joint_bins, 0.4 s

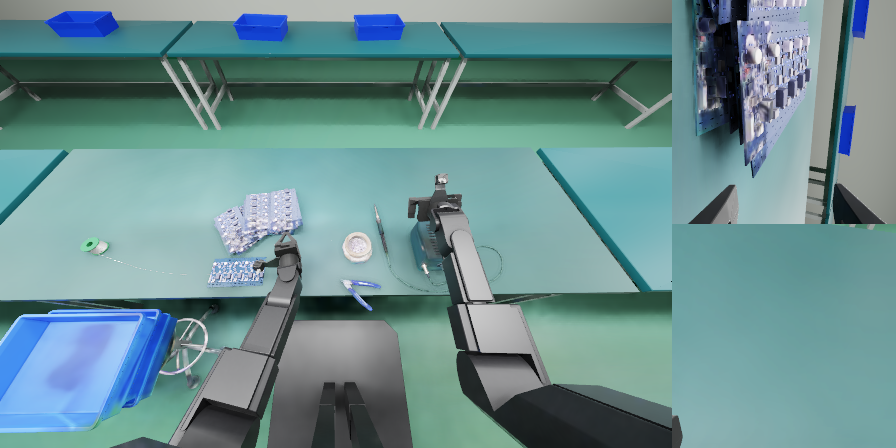R joints -6 9 0 -86 0 0 34, 608 -276 189, 84 -10 -53, -2 -99 16, 99. L joints -7 -1 -11 74 97 -7 22, 510 185 93, 92 22 -32, 31 7 95, 43. Torso joints 0. Base. Camera 220 26 702, 50 -1 -87, 0 -100 1

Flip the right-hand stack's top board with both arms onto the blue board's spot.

128 128 128 128 128 128 128 252 133 132 127 123 126 128 131 112 128 128 128 128
